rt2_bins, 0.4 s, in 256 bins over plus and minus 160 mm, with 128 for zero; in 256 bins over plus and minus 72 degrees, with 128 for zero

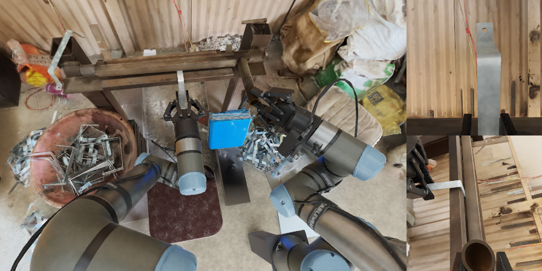R 490 -188 808, 75 64 -16, 28 -9 96, 31. L 590 2 689, 99 -1 -10, 1 100 1, 29. Camera 228 23 1286, 33 -11 -94, -16 -99 6

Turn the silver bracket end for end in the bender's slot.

0 129 127 131 128 129 128 163 128 128 128 128 128 128 170
